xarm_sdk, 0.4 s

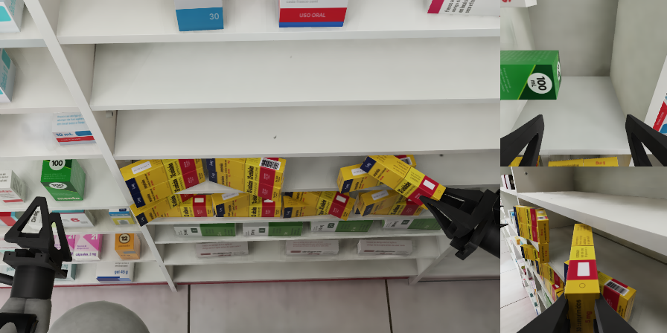R 336 -207 -53, 60 80 0, 80 -60 0, 16. L 341 369 -89, 100 -9 1, -1 1 100, 70. Camera 16 70 810, 40 -1 -92, -3 -100 0
right.set_servo_cartesian([336.5, -207.2, -52.9, -123.4, -89.8, -3.1])
right.set_gripper_position(154)
left.set_servo_cartesian([341.0, 369.4, -88.8, 89.4, 0.3, 85.0])
left.set_gripper_position(658)

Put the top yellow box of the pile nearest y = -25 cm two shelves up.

right.set_servo_cartesian([310.7, -216.3, -48.7, -85.5, -89.8, -41.0])
right.set_gripper_position(96)
left.set_servo_cartesian([340.6, 371.6, -89.2, 89.9, 0.1, 84.9])
left.set_gripper_position(652)
